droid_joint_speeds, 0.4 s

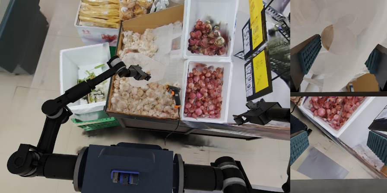R joints 51 -3 -110 101 123 -20, 300 -498 453, 29 -1 -96, 61 -77 20, 84. L joints 7 90 -48 105 -53 -10, 615 -22 146, 45 -31 -84, 65 75 7, 56. Camera 54 -45 1295, 32 1 -95, 7 -100 1

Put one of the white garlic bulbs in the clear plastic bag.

[0.00, 0.00, 0.00, 0.00, 0.00, 0.00, 0.00, 0.03, 0.02, 0.04, 0.02, 0.02, 0.00, 0.15]
